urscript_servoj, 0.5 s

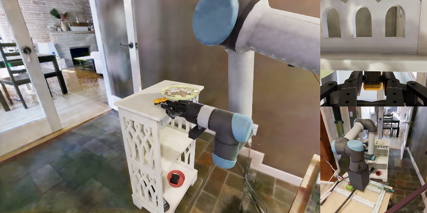R joints -175 -17 117 -279 -87 180, 575 199 19, 99 14 0, -14 99 0, 27. Camera 148 585 278, 70 -57 -42, -64 -76 -4
servoj([-3.0514, -0.3052, 2.0351, -4.8661, -1.5203, 3.1393])
rq_move(175)

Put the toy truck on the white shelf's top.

servoj([-3.0514, -0.2904, 2.0256, -4.8721, -1.5203, 3.1395])
rq_move(255)
